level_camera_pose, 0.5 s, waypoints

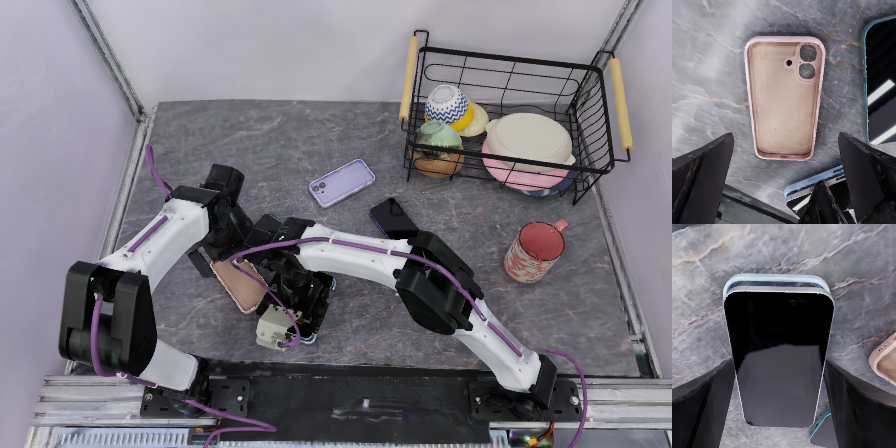R -92 939 345, -8 96 -27, -94 2 33, 72. L -242 891 434, -18 96 23, 79 1 61, 85. Camera 973, -3 87 50, 100 3 0
R477735336492596473406502533072 L440723358482596523579501561085

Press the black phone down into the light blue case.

R477733336493596473405502532085 L440723358482596522579501561085
